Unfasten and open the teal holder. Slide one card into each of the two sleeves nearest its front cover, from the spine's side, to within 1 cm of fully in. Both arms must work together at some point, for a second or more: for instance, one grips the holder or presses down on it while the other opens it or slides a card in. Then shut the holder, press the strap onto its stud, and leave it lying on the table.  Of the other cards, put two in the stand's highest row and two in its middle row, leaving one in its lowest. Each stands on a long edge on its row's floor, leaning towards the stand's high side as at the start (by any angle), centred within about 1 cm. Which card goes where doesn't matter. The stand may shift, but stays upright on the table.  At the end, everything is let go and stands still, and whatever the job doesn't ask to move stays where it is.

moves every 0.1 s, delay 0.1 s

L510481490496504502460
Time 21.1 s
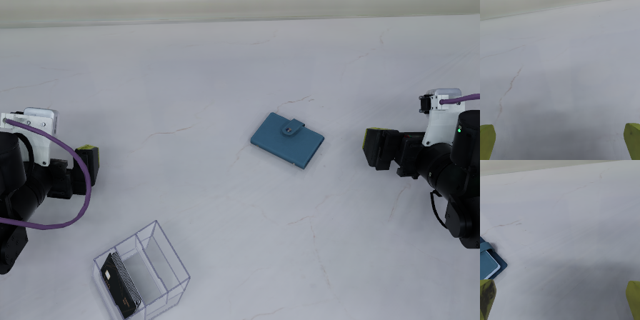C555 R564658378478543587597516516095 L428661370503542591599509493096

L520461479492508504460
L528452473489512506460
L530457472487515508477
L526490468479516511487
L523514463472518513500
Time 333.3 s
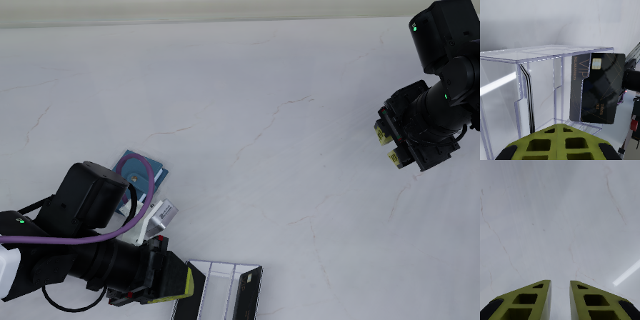C555 R553644356482594530545535418014 L487663311576565497564424492000

L512499495496502501500
L512498495495501501500
L510496496496500500500
L508493496496499499500
L500484498499495496500
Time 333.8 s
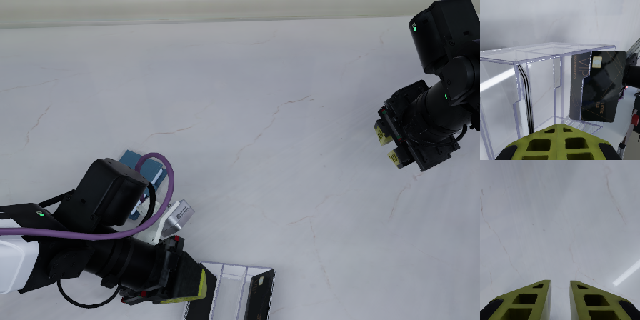C555 R553644356482594530545535418014 L490663310575565493565424491000

L493475500502492493500
L493476500502493494500
L495484498500495495500
L496497498497496499500
L496501497496497500500
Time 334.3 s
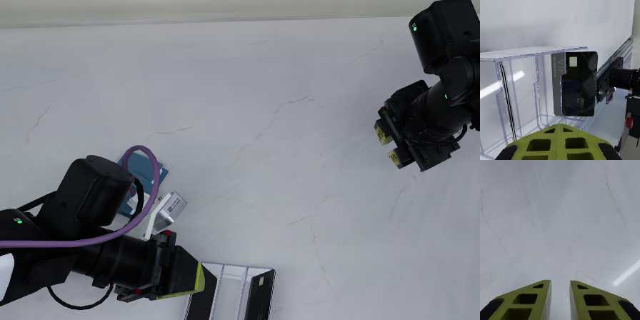C555 R553644356482594530545535418014 L490657310579561499561421489000

L496501497496497500500
L496500497496497500500
L497499498496498499500
L498498498
L499497498
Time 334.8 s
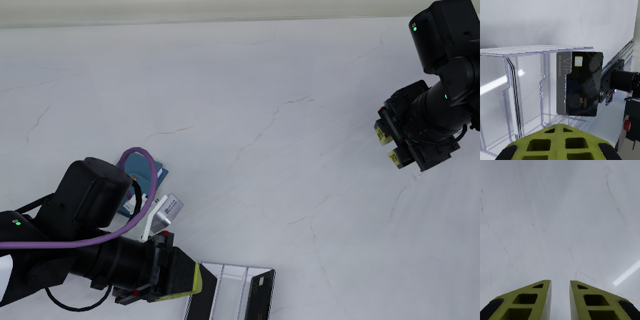C555 R553644356482594530545535418014 L489657310579562500562422493000

L501498497
L501498497
L501499497
L501499498
hold
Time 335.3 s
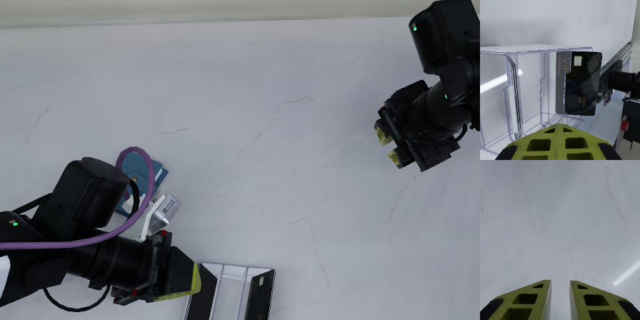C555 R553644356482594530545535418014 L489657310579561499561421494000

hold
hold
hold
hold
L501504501501501506500
L501507501501503512500
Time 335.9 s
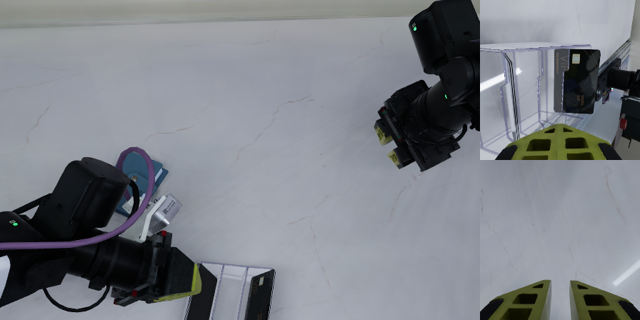C555 R553644356482594530545535418014 L489657309579561498561421494000

L502509503502504517500
L504509506504505520500
L501509505504505517500
L498512505504505518500
L497514505504505519500
